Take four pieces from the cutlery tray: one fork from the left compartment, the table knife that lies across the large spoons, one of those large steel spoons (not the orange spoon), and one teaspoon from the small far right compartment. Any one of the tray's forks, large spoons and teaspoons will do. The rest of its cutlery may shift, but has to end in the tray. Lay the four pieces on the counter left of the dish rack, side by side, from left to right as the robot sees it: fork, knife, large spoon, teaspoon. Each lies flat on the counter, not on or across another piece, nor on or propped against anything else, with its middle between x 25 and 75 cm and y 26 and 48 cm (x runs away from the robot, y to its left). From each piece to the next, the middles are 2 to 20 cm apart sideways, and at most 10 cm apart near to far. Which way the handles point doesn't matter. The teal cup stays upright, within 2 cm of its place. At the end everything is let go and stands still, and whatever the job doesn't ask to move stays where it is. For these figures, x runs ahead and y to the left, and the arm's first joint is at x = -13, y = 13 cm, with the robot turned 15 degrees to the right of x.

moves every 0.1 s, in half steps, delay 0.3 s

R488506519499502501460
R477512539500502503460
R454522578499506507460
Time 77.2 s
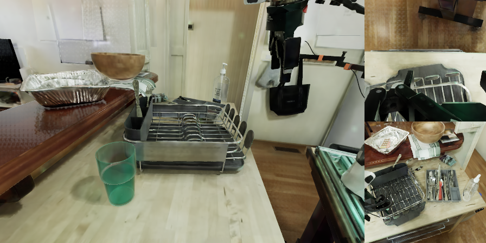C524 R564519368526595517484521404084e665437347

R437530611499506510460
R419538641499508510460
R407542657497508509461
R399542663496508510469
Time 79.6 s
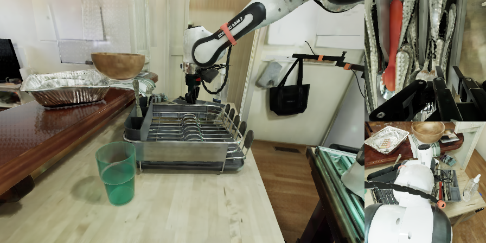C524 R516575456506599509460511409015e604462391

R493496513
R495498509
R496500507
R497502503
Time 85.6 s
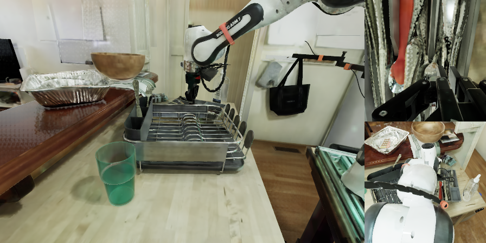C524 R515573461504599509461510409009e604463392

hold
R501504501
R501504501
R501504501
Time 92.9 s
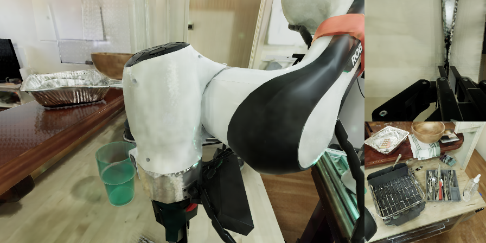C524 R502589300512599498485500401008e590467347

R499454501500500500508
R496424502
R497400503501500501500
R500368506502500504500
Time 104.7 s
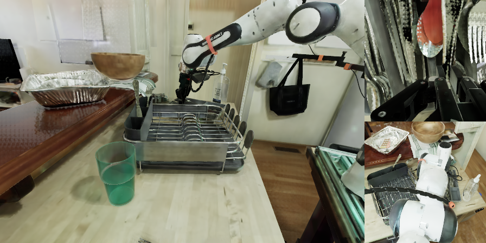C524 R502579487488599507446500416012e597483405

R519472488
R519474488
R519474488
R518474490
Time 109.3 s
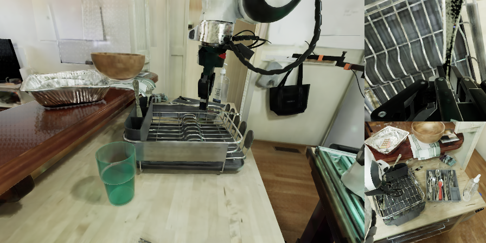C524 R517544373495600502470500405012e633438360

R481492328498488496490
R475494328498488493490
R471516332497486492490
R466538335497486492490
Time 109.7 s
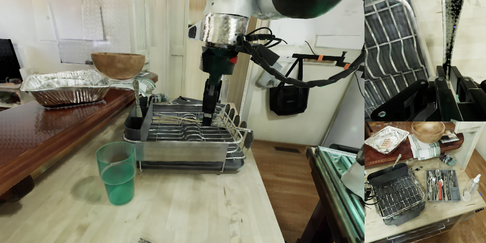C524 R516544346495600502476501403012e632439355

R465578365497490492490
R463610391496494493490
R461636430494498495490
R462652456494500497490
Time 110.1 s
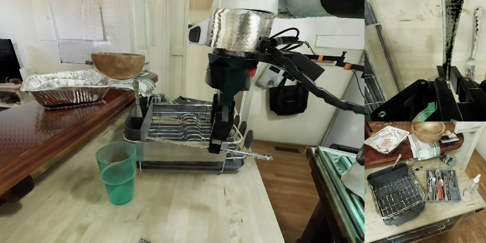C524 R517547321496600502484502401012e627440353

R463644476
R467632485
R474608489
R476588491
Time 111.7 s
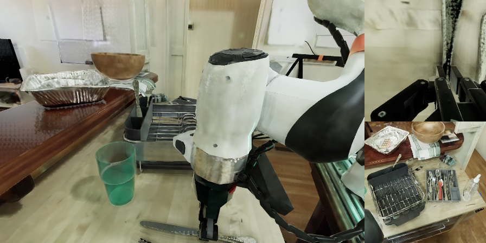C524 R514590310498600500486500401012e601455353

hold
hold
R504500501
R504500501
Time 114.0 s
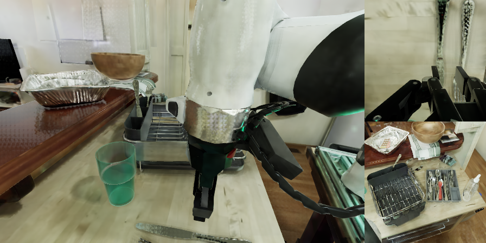C524 R510569310499600502483502401026e609449352

R507428647494504500490
R506462663494506500490
R508490670494504500493
R512504671494504500500
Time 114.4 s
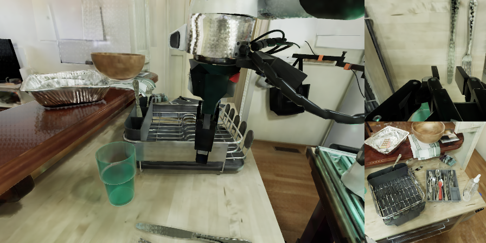C524 R510546323499600503481502402025e620443354

R512510668496504502500
R510508667494504503500
R506506665496504504500
R503504665495504506500
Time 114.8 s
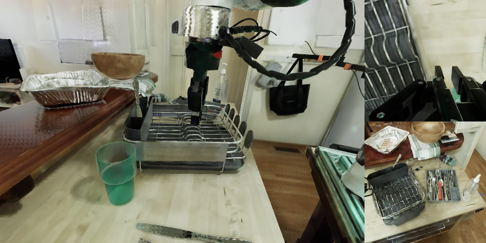C524 R509542350499600503475503403016e625441358

R499504664496504507500
R492504663495504509500
R485504665495504509500
R478506666495504509500
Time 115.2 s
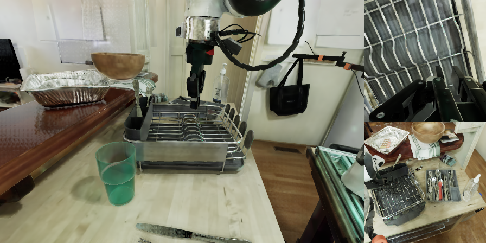C524 R511543378500600504470504405016e625441363

R472510669495504509500
R469514669495504509500
R468514671495504509500
R467514672495504509500
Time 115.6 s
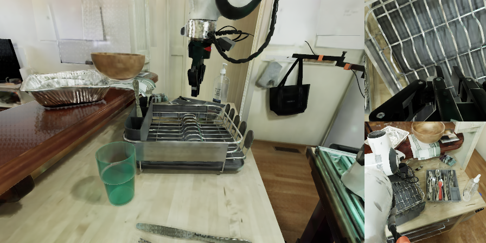C524 R512541404499600505465504406016e624442368

R467514675495504509500
R468512676493504507500
R471518676495504506500
R470524678495504506500
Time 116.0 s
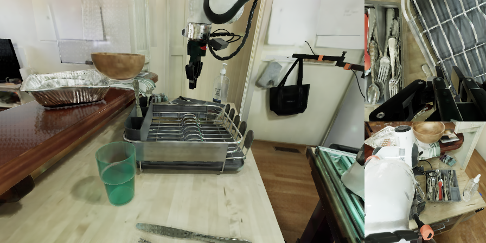C524 R511541431497600506460504409016e619446376

R467548669495504506500
R464570661493504507500
R461598634495502506500
R462618610493498504500
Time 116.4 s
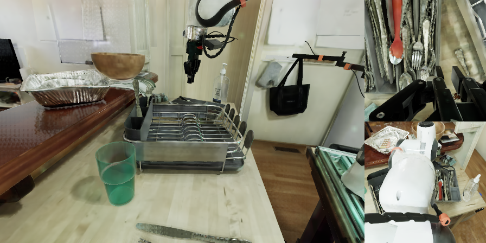C524 R511542457495600507455504411016e612454387

R461630579493496504500
R461632559495494506500
R464612541496494507500
R467590532499494510500
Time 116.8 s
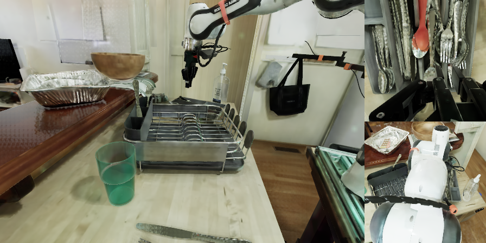C524 R509555476496600506451503413016e605466397

R474554525499496510500
R481528520499496510500
R484510517499496510500
R485504516499496510500
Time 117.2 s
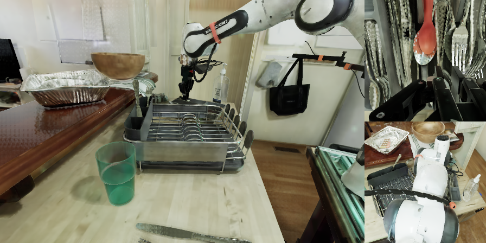C524 R507571480497600504452502413016e600476403

R486506515499496510500
R489510512497496509500
R492512512499496507500
R495512509
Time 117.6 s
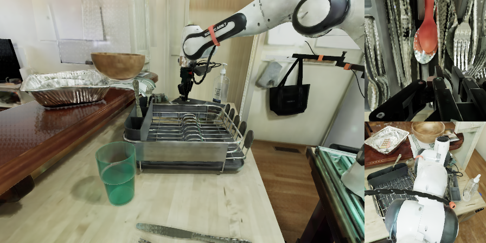C524 R506572481496600505452502413016e599478404

R495508506
R494502500
R496498496
R496496496
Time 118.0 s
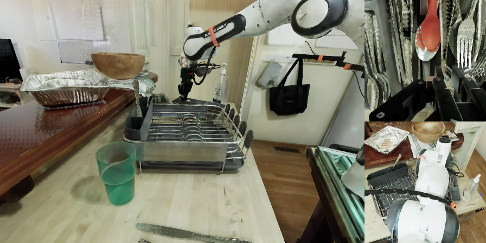C524 R505573483493600504453500412016e599479404

R498496496
hold
hold
hold
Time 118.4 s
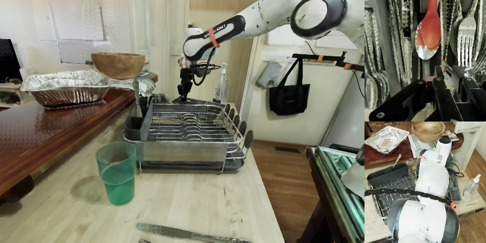C524 R504573483493600504453500412016e599479405

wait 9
R501516499
R500528497
R500530497
R497536500
R496536502
R493534504
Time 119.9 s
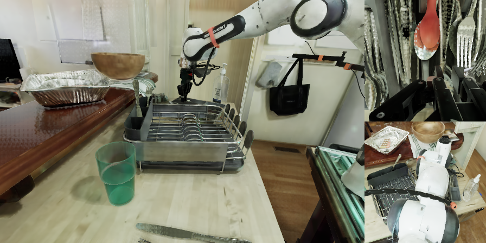C524 R504574482493600503453500412016e599480405

R492528506
R492526506
R492524506
R492524506
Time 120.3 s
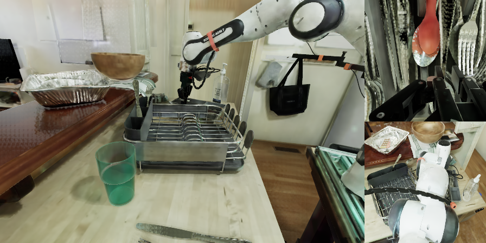C524 R505578482494600503453499412016e599481405

R492524506
R492520506
R492516506
R492512506
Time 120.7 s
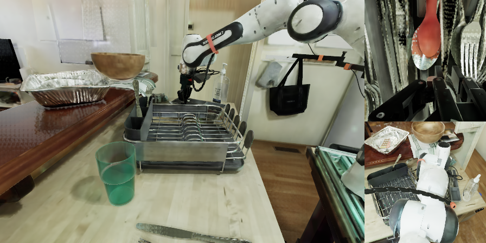C524 R505581482494600503453499412016e598482406

R492508506
R493506504
R496504504
R497502503
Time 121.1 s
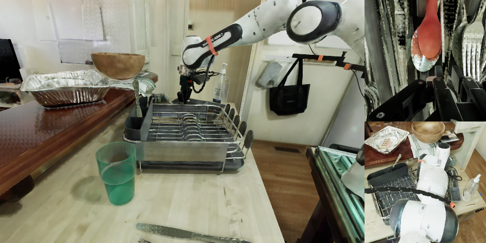C524 R504583482493600503453499412016e598483406

hold
hold
hold
R499498501501500499484
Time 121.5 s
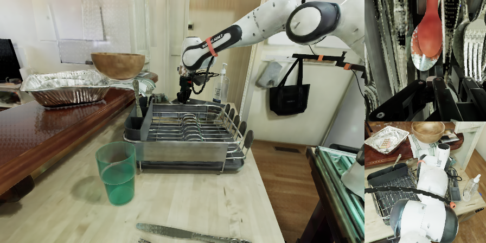C524 R504583482493600503453500412016e598484406

R499500501501500499484
R499500501501500499488
R499500501500500500490
R499500501500502500491
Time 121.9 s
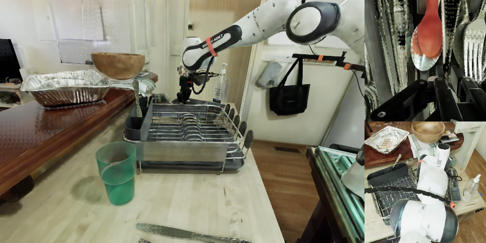C524 R504583482493600504453500412011e598484406

R499500501500502500491
hold
hold
hold
hold
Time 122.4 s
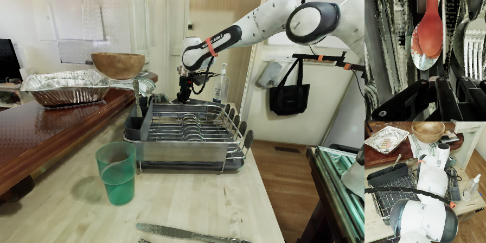C524 R504583482493600504453500412010e598484406

R501494496
R501486490
R501470490
R503454489
R507438487
R512428484
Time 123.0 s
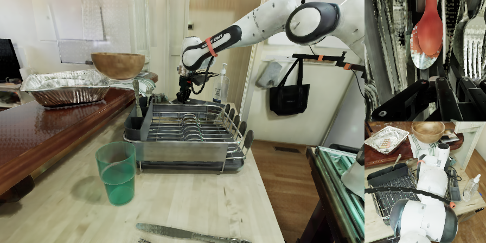C524 R503583482492600504453500412010e598484406

R516442483
R518460484
R518478484
R518490484497498494491
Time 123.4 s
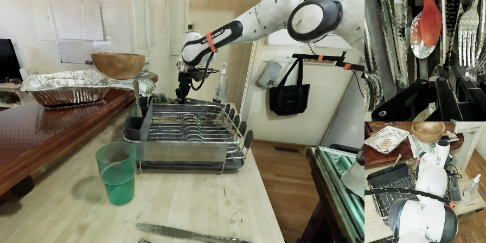C524 R502577483491599505452500412010e598482405

R518494484496498496491
R517492485
R514492485
R511492488
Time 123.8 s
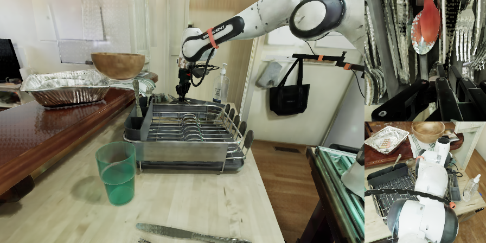C524 R502574482491599505452500412010e599480405

R510494490
R507496493
R504500496
hold
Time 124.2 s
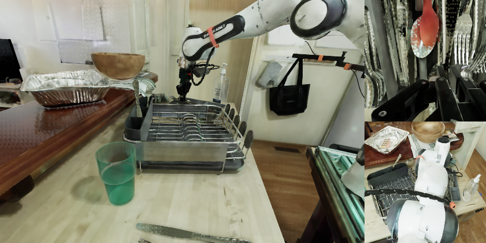C524 R503573481493600504453500412010e599480404

hold
hold
R497500503
R496500502
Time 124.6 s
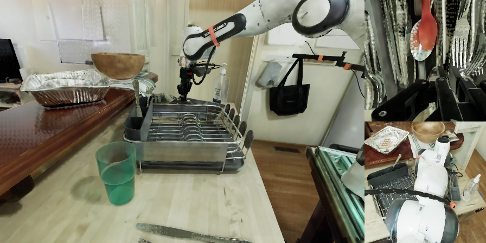C524 R504573480493600504453500412010e599478404

R496500504
R496500504
R496500504
R494500503
R496500502
R496500502
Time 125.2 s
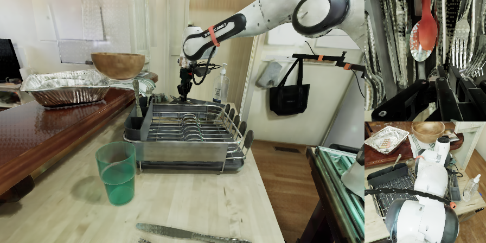C524 R504573480493600503453500412010e599478404

R496500502
R496500502
R496500502
R496500502
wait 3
R503478500
R508456500
R520414491
R531378479
R542358441498498496491
R550354404497496494491
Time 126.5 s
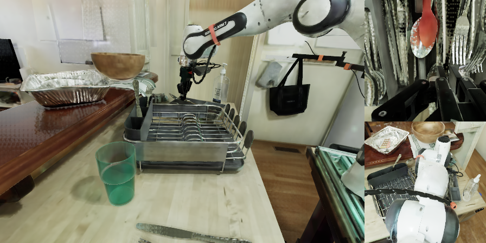C524 R504570481492600504453500412010e600477403

R548388356496492493491
R547424322497488492491
R544466299497488489491
R542494292498490490491
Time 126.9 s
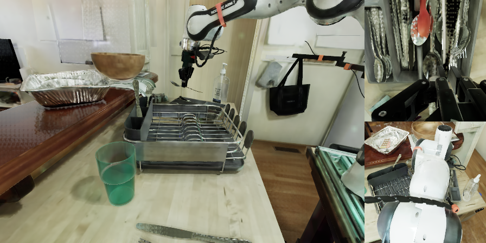C524 R505550476489599505455500411010e605467398

R540506298500492492491
R537508307503494494491
R537506312504494496491
R536504316504494496491
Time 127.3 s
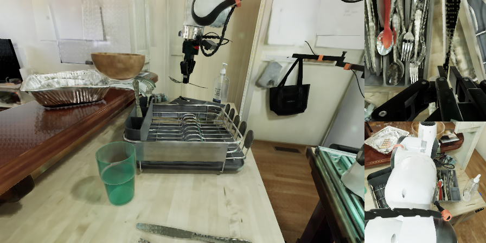C524 R505542449492600501464498407010e612454386

R536502319507494496491
R533500322507494496491
R530500325507494496491
R529500329508494497491
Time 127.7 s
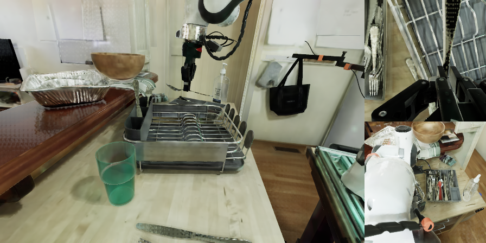C524 R506543419493600499470497405010e618446376

R526500332507494498491
R524500335507494498491
R522500337507494498491
R519500337507494498491
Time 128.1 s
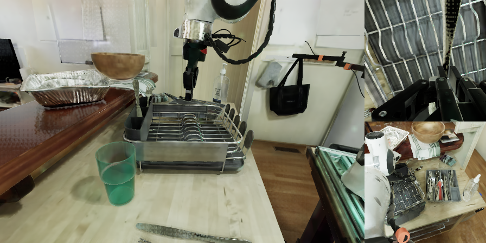C524 R507543389495600498477497403010e623442367

R515500338507494498491
R512502338507492498491
R511518343507492498491
R510534347507492498491
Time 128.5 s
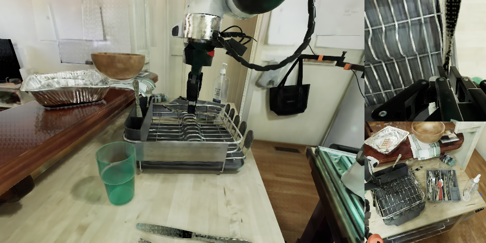C524 R508543361496600497484497401010e625441361

R505576373507494498491
R498610394507498498491
R492646435506502500491
R491666466504504498491
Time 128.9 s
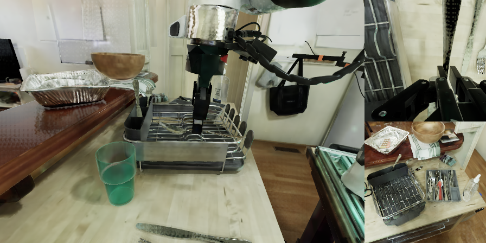C524 R509544334497600497492497400010e624441356

R490662490504506498491
R492650503504506498491
R492622509504506501491
R493600507506506503491
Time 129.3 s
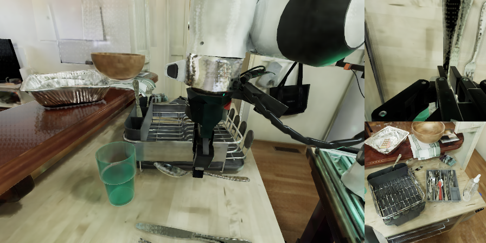C524 R509563322497600498495498400010e615446356

R497572506506506503491
R500554506507504501491
R500538506507504501491
R499530507507504501491
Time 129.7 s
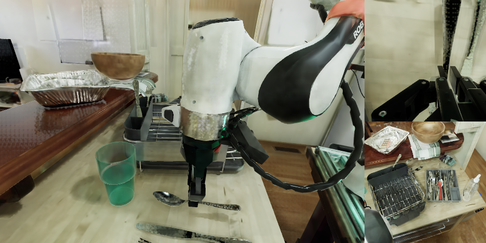C524 R508582322498600497494497400010e604452357

R499520507506504503491
R497514509506506503491
R497510509506506503491
R500508508507504501491
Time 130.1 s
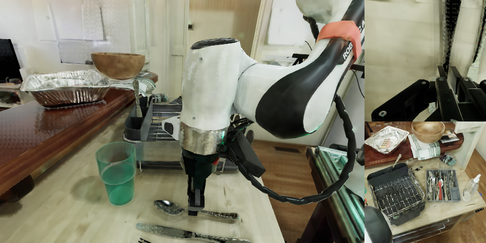C524 R509587321498600497494497400010e601455357

R500508508507504501491
R500508508507504501491
R500508506504504501491
R500506503
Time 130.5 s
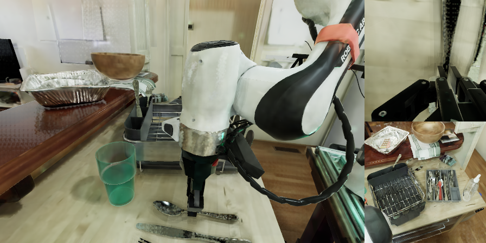C524 R508588322498600498494497400010e601455357

R500504503
hold
hold
hold
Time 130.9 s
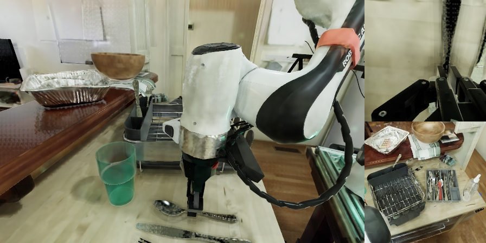C524 R508589322497600500492500400010e601455356

hold
hold
R501498499500500500516
R503496500500500500516
R503474500500500500515
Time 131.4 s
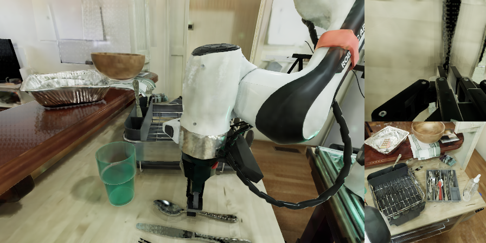C524 R508589323497600500492500400010e601455356

R504452498500500500507
R504420498
R510392498500502497500
R517358502500506492500
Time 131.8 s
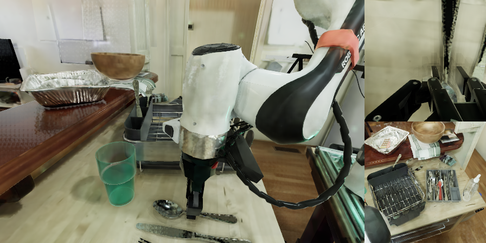C524 R508588323496600500492500400026e601455356

R519334507498506490500
R518322531498506490500
R520324552497506489500
R524352591500506489500
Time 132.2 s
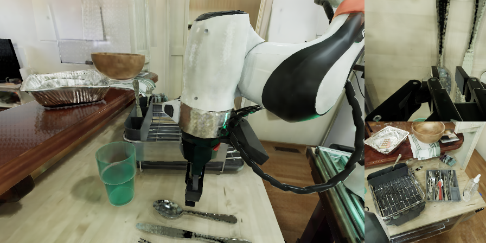C524 R507575322495600501489500401026e607450356

R525378620503504491500
R525422645504502493486
R526454659503500494486
R526478665501500493489
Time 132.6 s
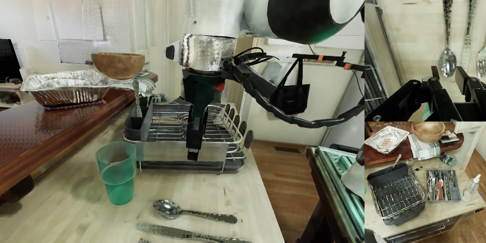C524 R507551332497600503483502401026e619444356

R530492666501500493500
R532496665503500494500
R532496665504498496500
R529494665506498497500
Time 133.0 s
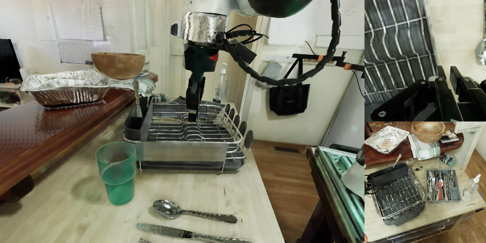C524 R508543357497600507479506402011e624441359

R525492666507498498500
R519492666506498500500
R515494668506498500500
R509494668506496500500
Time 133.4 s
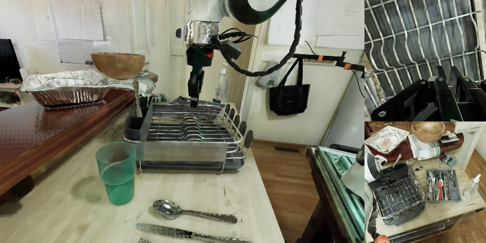C524 R511544384499599510476510403011e625441363

R502496670506496500500
R495498671506496500500
R492502674506498500500
R491502676506498500500
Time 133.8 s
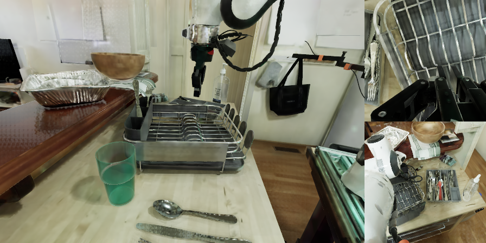C524 R515543410499599515473514405011e626441368

R489504677506498500500
R488504679506498500500
R487502680506498500500
R488504681506498500500
